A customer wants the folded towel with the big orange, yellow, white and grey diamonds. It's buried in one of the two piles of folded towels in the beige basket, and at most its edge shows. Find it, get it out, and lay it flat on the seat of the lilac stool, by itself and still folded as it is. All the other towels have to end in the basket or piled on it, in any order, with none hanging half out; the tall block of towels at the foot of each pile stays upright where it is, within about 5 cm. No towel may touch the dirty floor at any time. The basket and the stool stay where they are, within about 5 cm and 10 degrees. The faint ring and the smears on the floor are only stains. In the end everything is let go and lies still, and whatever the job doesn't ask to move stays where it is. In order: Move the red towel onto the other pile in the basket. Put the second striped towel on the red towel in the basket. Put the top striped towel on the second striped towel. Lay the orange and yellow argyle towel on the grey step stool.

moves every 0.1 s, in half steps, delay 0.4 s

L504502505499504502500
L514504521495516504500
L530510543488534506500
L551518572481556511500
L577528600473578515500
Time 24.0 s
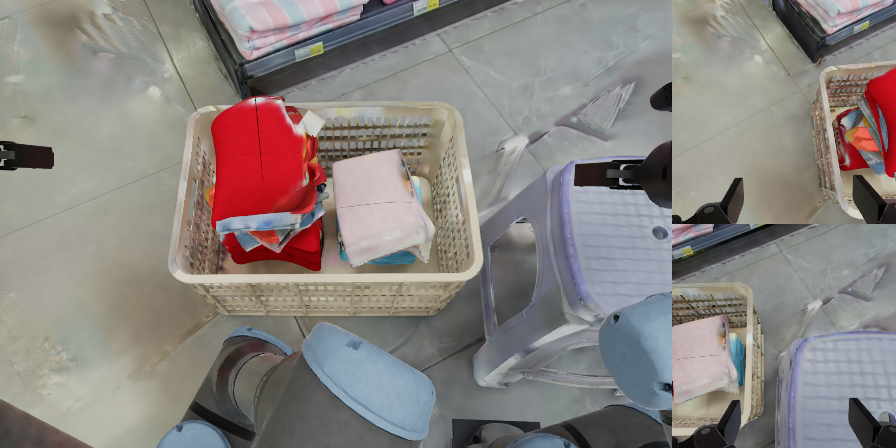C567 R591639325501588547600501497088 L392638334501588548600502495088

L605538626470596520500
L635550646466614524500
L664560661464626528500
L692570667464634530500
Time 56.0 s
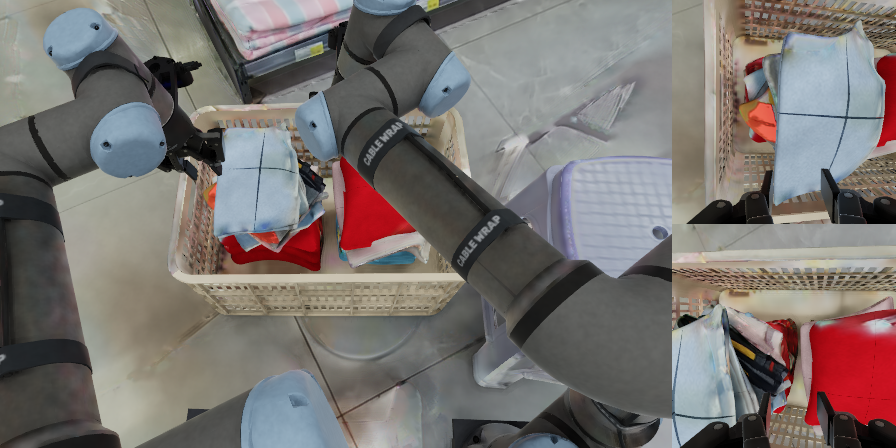C567 R495684373480598499598520505042 L444677349520598502598479506043

R488498499
R494498501
hold
hold
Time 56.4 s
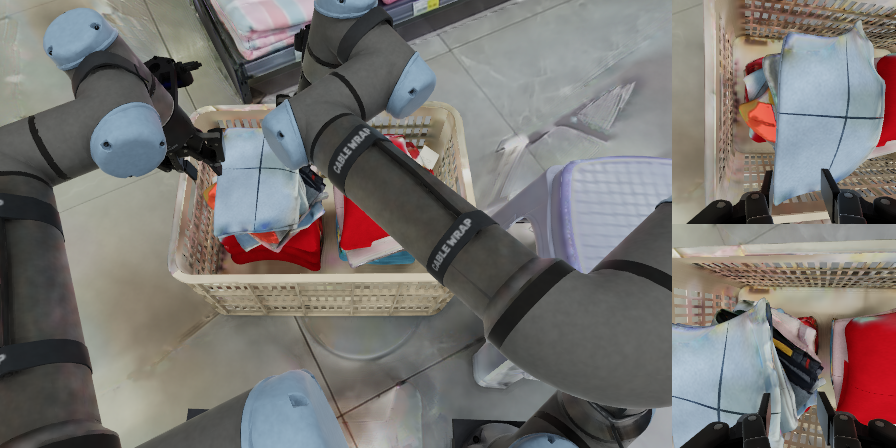C567 R486683371479598499598521506042 L444677349520598502598479506043

hold
R504502501
R503502500
R503502500
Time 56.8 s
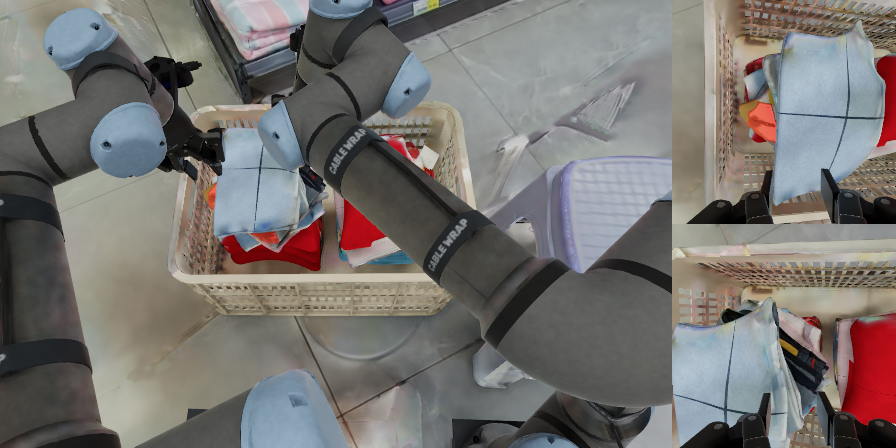C567 R485683371479598499598521506042 L444677350520598502598479506043

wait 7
R498506499 L496512502500502500500
R497514498500504500500 L495524504500504500500
R495522496 L492536504500506500500
R494526495498506499500 L492540504498506499500
R492528494498506499500 L492544504498506499500
R492532494498508499500 L490546503498508499500
R492534494498508499500 L489548504500508500500
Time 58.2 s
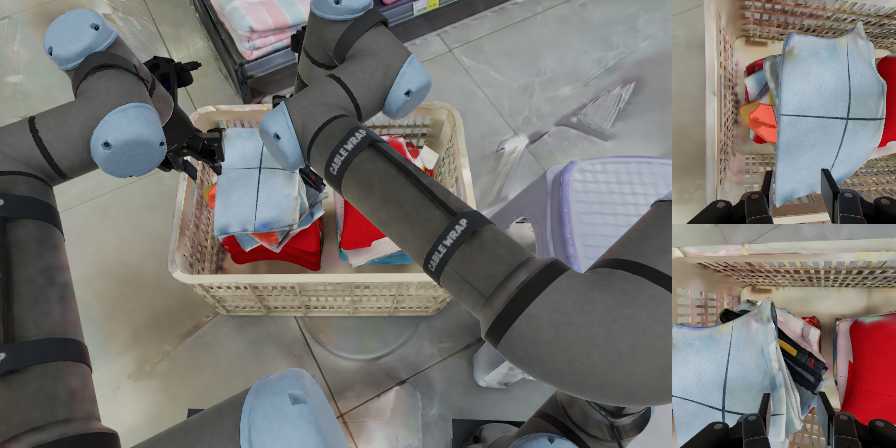C567 R485684371479598499598521505042 L443678350520598502598480505043

R492534494498508499500 L490546503500508500500
R492534494498508499500 L492548504500508500500
R492536494501506498500 L492548504500508500500
R492536494501506498500 L495550504498506499500
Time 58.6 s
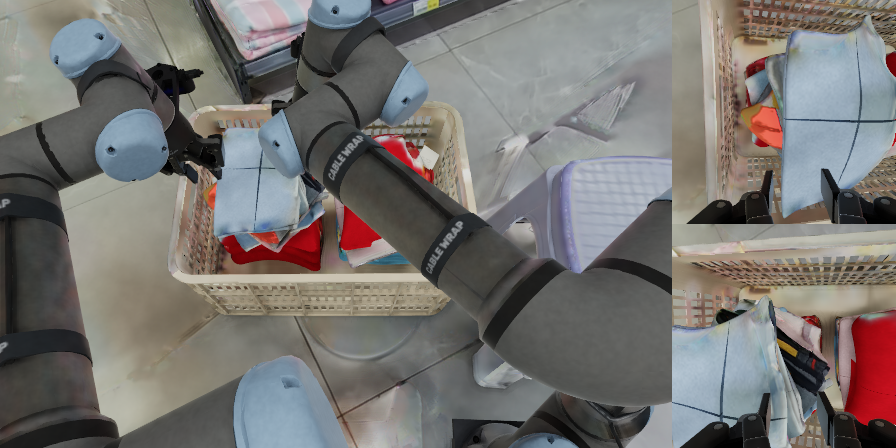C567 R484687371479598499598521503042 L442683351521598501598479502043

R492536494501506498500 L495546504498506499500
R491538495 L499548502
R490542497 L502548501
R490546497 L506548499
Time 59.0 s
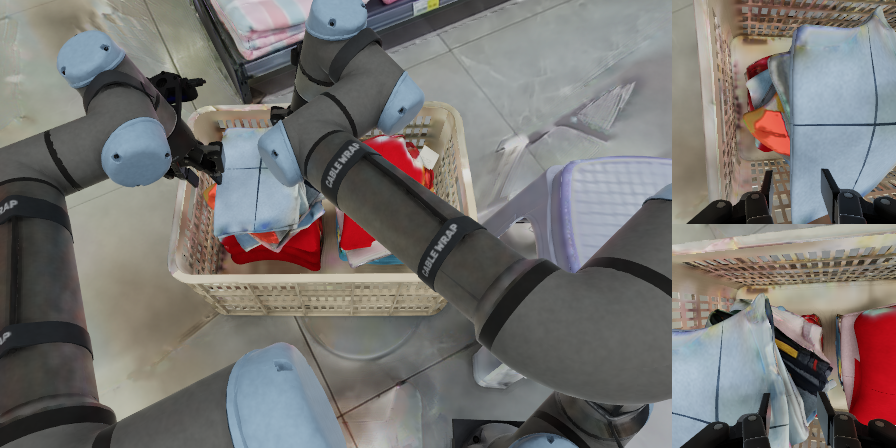C567 R483691370479598500598521499042 L441689351521598500598479499043

R491542498 L506542499
R491538498 L507538498
R493536500 L507534498
R493526500 L507526498
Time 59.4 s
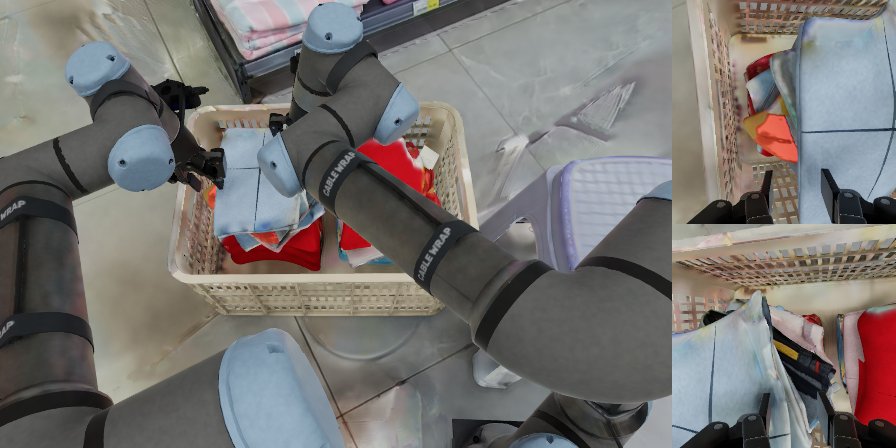C567 R482695369480598501598520498042 L441694352521598500598479497043

R496520499 L504518498
R496512499498500499460 L504512498500500500460
R498508499498500499460 L503508500500500500460
R498506499498500499460 L503504500500500500460
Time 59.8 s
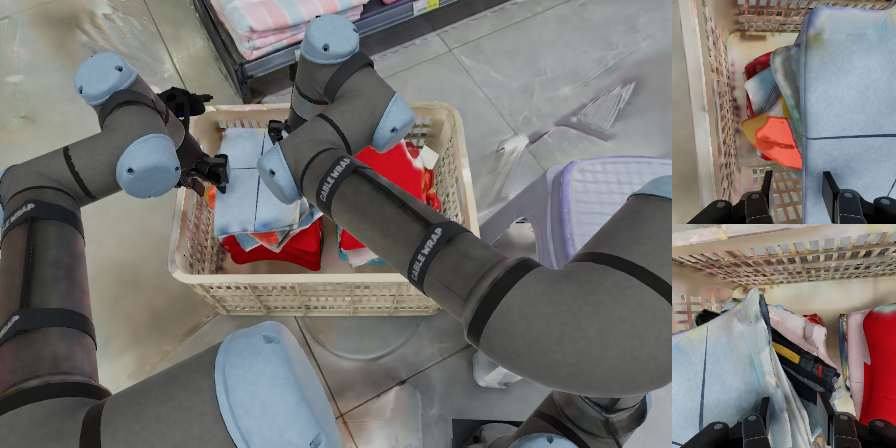C567 R482700369480598501598520497042 L441699352521598500598479497043

R498504499 L503504500
R503506500498500499467 L500502497499500502471
R510508503500502497480 L494502495499500502485
R515508507500502497487 L491502495498500503490
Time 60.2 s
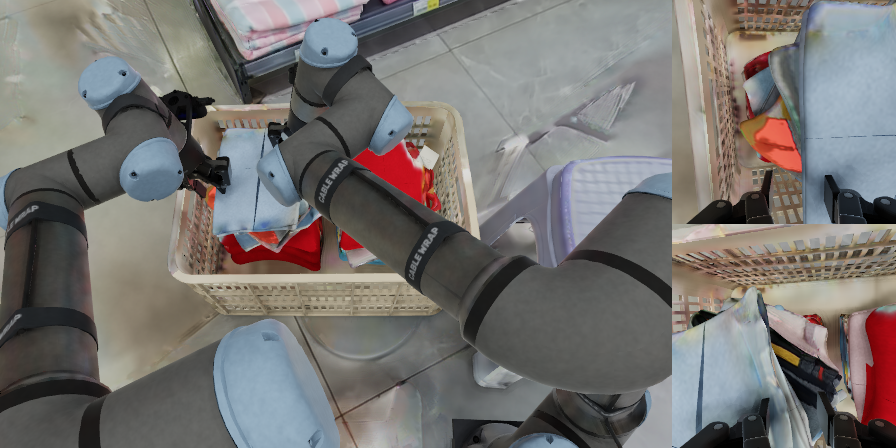C567 R481701369479598501598521497033 L442700352521598500598479497029

R515506507500502497487 L489502494499500502491
R515506507500502497487 L488502496499500502491
R515506507 L488502496
R515506507 L489502494
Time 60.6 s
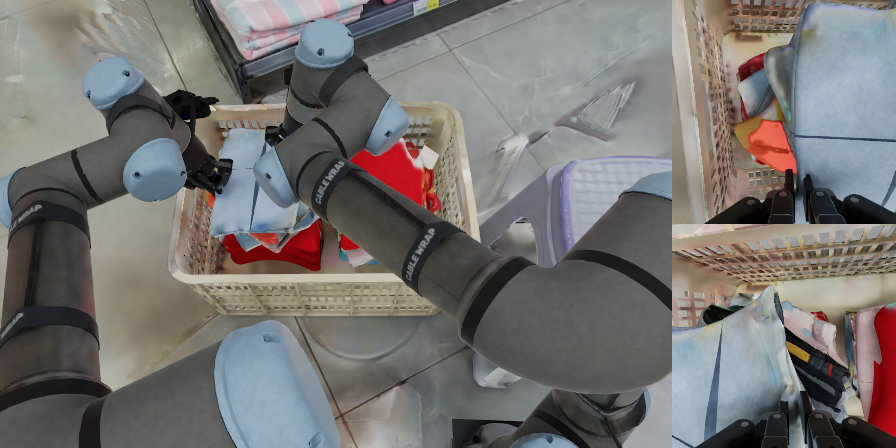C567 R479700368479598500598521498013 L443700352522598500598478497010

R515506507 L491502495
R517506508 L491502495
R517494508 L491490495
R517482508 L491478495
R517470508 L491466495
R517462508 L491458495
R515456509 L490454497
R515452509 L490452497
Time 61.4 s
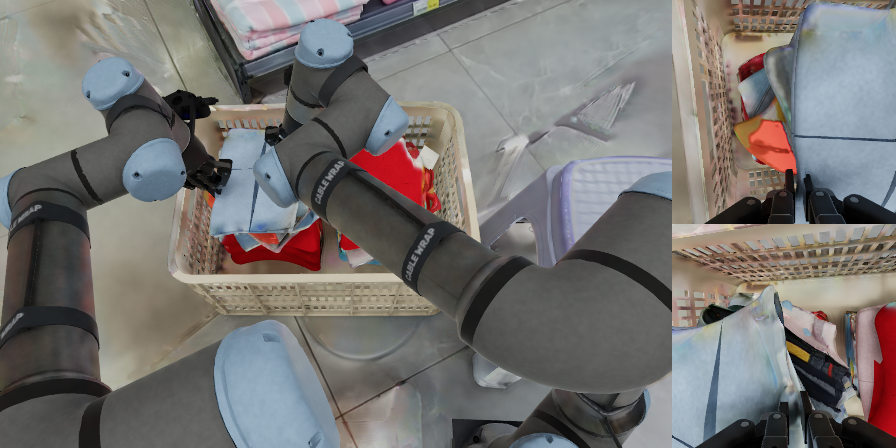C567 R479700368479598500598521498013 L443700352522598500598478496010

R515450509 L490450497
R515452509 L490452497
R514464508 L490462497
R514476508 L490474497
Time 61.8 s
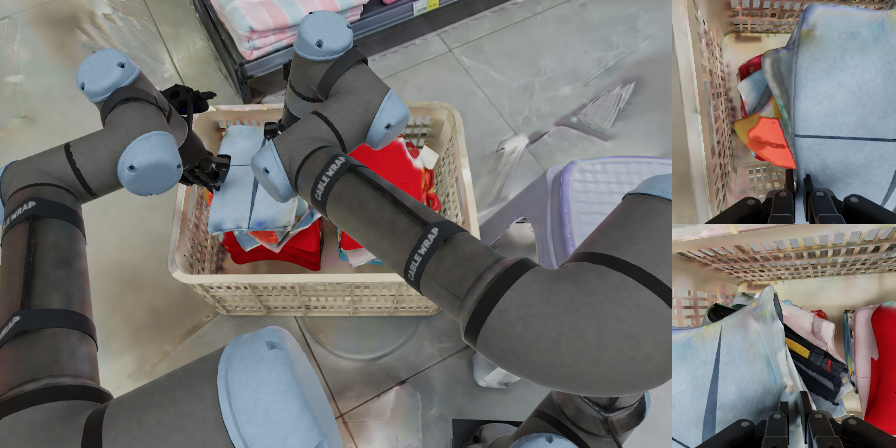C567 R479696368479598499598521498013 L443695352522598500597478496010

R514486508 L490484497
R515492509 L491490495
R515494509 L491494495
R515496509 L491496495
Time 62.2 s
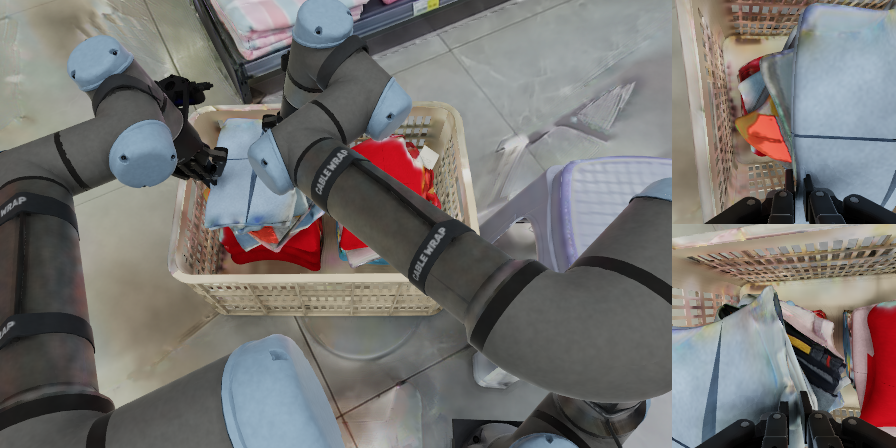C567 R479691368479598499598521498013 L443690352522598500597478496010

R515496509 L490498497
R515498509 L490498497
R515498509 L488498496
R515498509 L488498496
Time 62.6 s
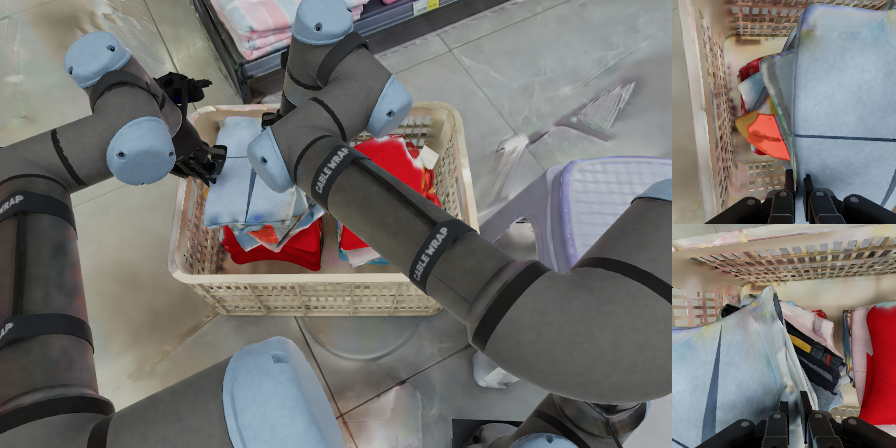C567 R479690368479598499598521498013 L443689352522598500597478496010

R515498509 L490498497
R515498509 L491498495
R515498509 L491498495
R515498509 L491498495
R515498509 L488498496
R515498509 L488498496
R514498508 L488498496
R515498509 L491498495
R515498509 L491498495
R528496509 L502498497
R538494509 L512496497
R551494509 L525496497
R557494511 L532496497
R563492510 L537496498
R566492513 L540496498
R567492511 L542496497
R567492511 L541496496
R567492511 L542496497499498502491
